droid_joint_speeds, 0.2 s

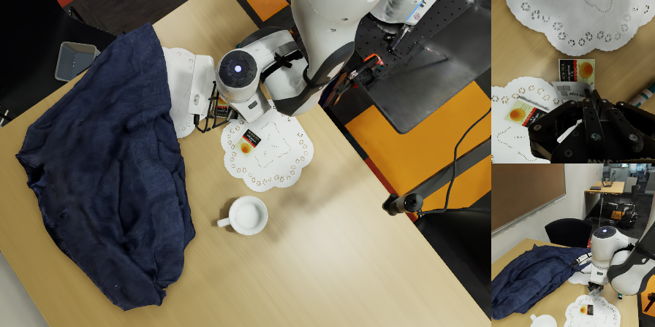R joints 21 33 -21 -136 11 164 -143, 469 -54 45, -6 -14 -99, -71 -69 14, 8. Camera 655 226 1129, -9 -11 -99, -79 62 0

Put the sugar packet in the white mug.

[0.07, -0.32, 0.09, 0.11, 0.23, -0.26, 0.32, 1.00]
